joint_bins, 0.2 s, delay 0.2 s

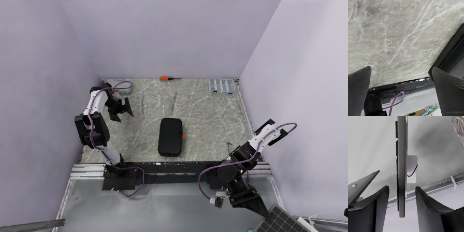R joints 125 40 50 -46 -73 78, -209 -308 335, -92 -36 -17, 29 -30 -91, 38. L joints 10 100 82 -69 21 -7, 303 293 127, 11 -34 -93, 25 -90 36, 88. Camera -187 13 955, 51 -2 -86, -2 -100 2

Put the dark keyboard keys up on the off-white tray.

129 128 128 129 129 128 15 128 128 128 128 128 128 254
